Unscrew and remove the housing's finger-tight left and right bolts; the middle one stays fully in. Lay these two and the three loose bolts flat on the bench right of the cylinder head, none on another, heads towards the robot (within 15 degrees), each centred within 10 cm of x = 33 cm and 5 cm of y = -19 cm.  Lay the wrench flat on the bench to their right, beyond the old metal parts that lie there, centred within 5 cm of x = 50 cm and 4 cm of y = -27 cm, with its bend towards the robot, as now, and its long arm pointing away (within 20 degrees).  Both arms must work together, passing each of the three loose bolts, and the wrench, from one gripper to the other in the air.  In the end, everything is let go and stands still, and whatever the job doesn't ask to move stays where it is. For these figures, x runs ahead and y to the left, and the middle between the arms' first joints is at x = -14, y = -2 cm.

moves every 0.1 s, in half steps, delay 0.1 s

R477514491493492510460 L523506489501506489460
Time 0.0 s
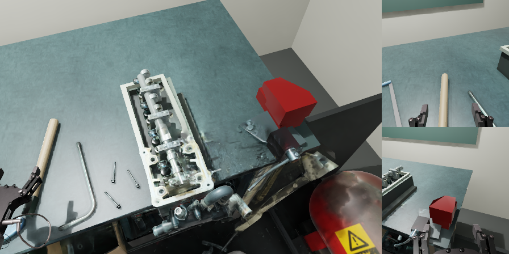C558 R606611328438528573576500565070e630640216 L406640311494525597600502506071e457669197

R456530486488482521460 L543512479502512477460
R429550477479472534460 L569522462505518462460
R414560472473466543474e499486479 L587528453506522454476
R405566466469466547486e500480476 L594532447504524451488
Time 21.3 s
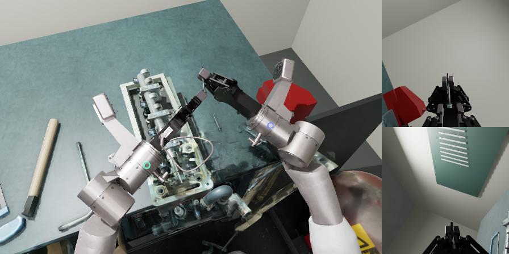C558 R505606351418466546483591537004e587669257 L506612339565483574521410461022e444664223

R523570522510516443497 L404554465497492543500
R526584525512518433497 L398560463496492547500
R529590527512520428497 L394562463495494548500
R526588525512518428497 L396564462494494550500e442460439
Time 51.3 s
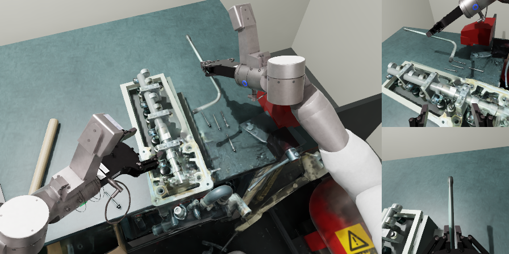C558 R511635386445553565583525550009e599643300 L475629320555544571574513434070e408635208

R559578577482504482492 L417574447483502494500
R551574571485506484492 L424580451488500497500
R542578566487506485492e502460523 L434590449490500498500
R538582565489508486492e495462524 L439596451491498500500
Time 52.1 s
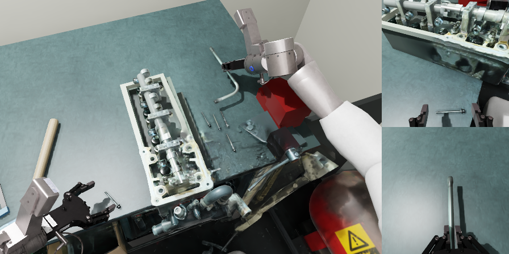C558 R528663410460571558590518540009e600630308 L450659301559550564573503431070e407620177

R496498500 L502534505
R496500500e505488504 L498510504
Re505488504 L496498503
R504500502 L496500503
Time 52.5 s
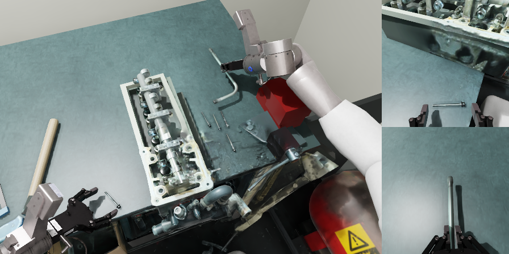C558 R527664411460571557590518540009e599630309 L450665301560550563573500431070e407621178

L496500503
L496500503
hold
hold
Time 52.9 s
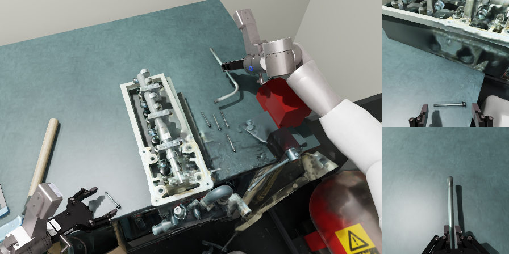C558 R527664411460572557590517540009e600629309 L449665301559550563573500431070e407621178

hold
hold
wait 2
R500508500 L512510512
R500516500 L522518524
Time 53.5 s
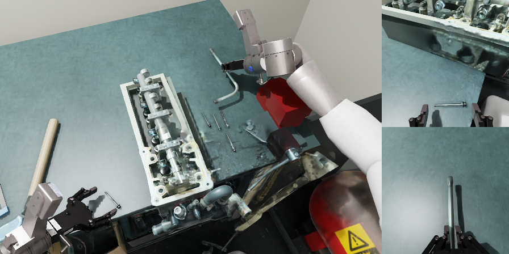C558 R527664411460571558590518540009e600629309 L449666302559550563573501432070e407622178

R501522498 L522522519
R501526498 L514522513
R501524498 L505516504
R501524498 L501508503
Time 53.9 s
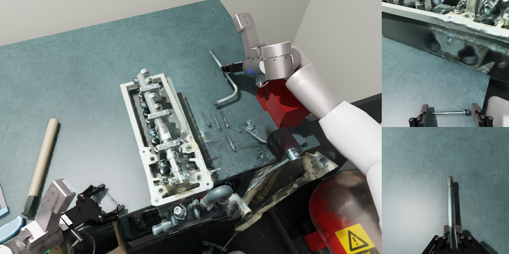C558 R528667411460571558590518540009e600630308 L452670305559550563573501431070e408626181

R499516497498500499514 L502502501500498500479
R499510497498500499514 L502500501498498499479
R497504496500498500512e504494502 L504500497499500497486
R495502496e504494502 L503500499501500498491
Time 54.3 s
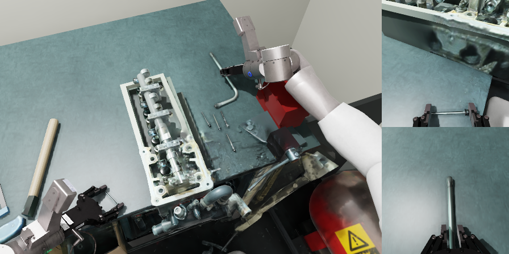C558 R528670411461572558590518540019e600630308 L452671305558550564574501432060e408627181

L503502499498500499491
L501500498498500499491
hold
hold
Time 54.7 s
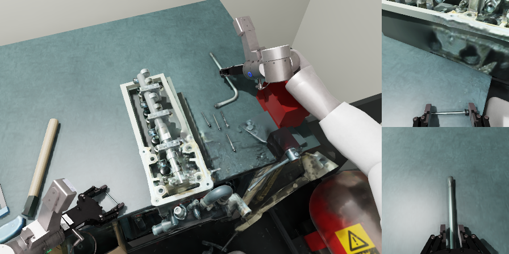C558 R528669411460572558590518540020e601629308 L452671305559550564574500432060e408627181

hold
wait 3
R497478496 L502478501
R493456492499500502500 L503456504
R470442466497498516500 L521428521506506501490
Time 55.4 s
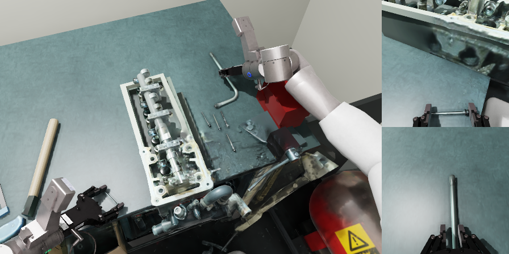C558 R527668410460572557590518540020e601630308 L453668305559550563574499432060e408626182

R452442437496494527500 L537412538509508500490
R445450416494492531500 L551394551512510497490
R444450413492494531500 L557388553514510498490
R452446411491492538500 L559388557515510496490
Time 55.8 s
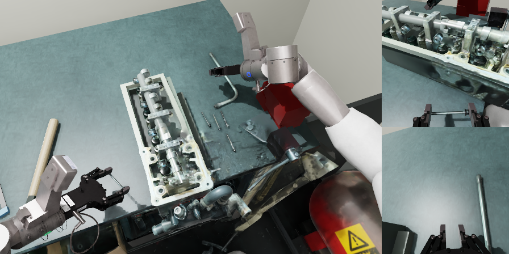C558 R517656397445565552583536542020e605633304 L460652312562547562570501429060e407630190

R461442410490490544500 L562390556515512496490
R479444415489490546500 L566398558519512498490
R486446418488490548500 L567404559521512497490
R496446420488490549500 L573420557523514498490
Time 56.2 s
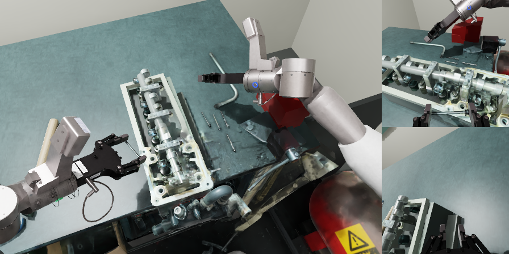C558 R508643379423547543563564544020e612639297 L472632323568539562565507424060e408636208

R502446421487488551500 L574432555525516499490
R508446422485488555500 L583448553529516496490e538528582
R513446422484488557500 L587458555531516495490e547532578
R514448420484488557500 L592470553533518496490
